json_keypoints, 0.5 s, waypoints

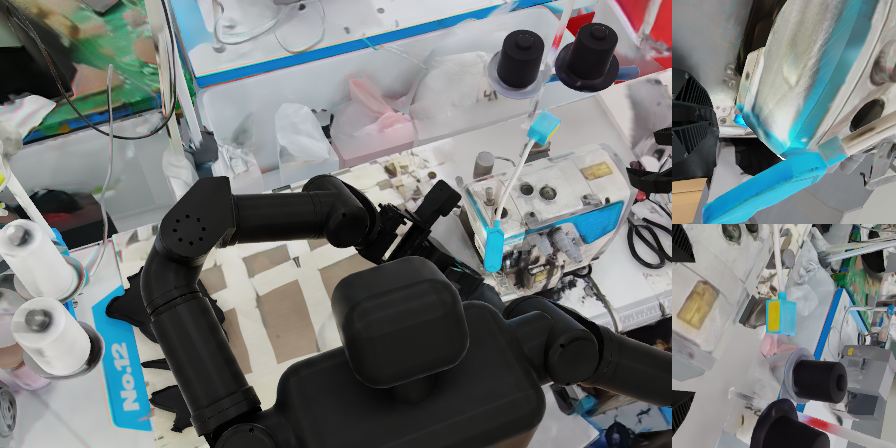R 265 -549 299, 72 39 -57, 48 -88 0, 94. L 208 -243 135, -33 -69 -65, -87 -3 48, 9. Camera -251 197 1327, 48 -18 -86, -35 -94 0
{"right": {"points": [179.0, -596.3, 367.9, 237.7, -499.0, 299.0, 292.7, -599.3, 299.2]}, "left": {"points": [247.7, -160.4, 212.5, 195.0, -243.4, 142.1, 220.7, -242.5, 127.9]}}

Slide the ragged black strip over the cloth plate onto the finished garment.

{"left": {"points": [253.7, -160.2, 213.3, 206.2, -242.9, 139.8, 223.8, -242.1, 130.3]}}
